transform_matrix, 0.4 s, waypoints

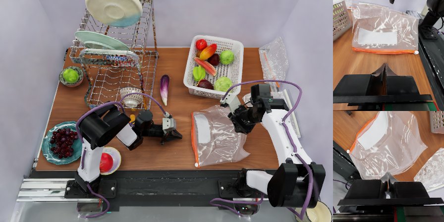R 213 -281 121, 24 33 -91, 79 -62 -2, 0. L 222 -55 29, 2 -98 -21, -100 -3 4, 0. Camera -171 13 954, 49 -1 -87, 0 -100 1
right matrix: 0.572 0.785 0.237 0.213 0.712 -0.619 0.332 -0.281 0.407 -0.021 -0.913 0.121; gripper: 0.000
left matrix: 0.043 -0.999 0.023 0.222 -0.212 -0.032 -0.977 -0.055 0.976 0.037 -0.214 0.029; gripper: 0.000

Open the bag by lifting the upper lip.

right matrix: 0.726 0.652 0.220 0.224 0.621 -0.758 0.199 -0.315 0.297 -0.008 -0.955 0.054
left matrix: 0.013 -0.999 0.044 0.228 -0.173 -0.046 -0.984 -0.076 0.985 0.006 -0.173 0.020
